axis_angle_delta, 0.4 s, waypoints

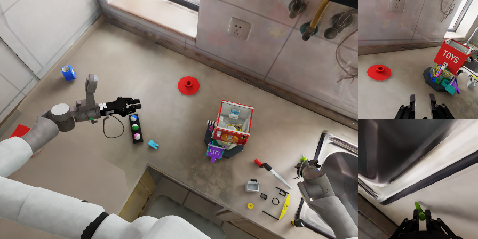R 568 -321 25, 60 -6 -80, -55 69 -47, 11. L 400 369 208, 69 -70 -17, -62 -70 35, 24. Camera 99 26 1024, 36 19 -91, 47 -88 0

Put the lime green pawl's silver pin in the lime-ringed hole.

right position: -0.5 0.6 5.3; rotation: 0.76 0.62 0.18 3.0; gripper: 0.0
left position: 0.0 0.0 0.0; gripper: 2.5
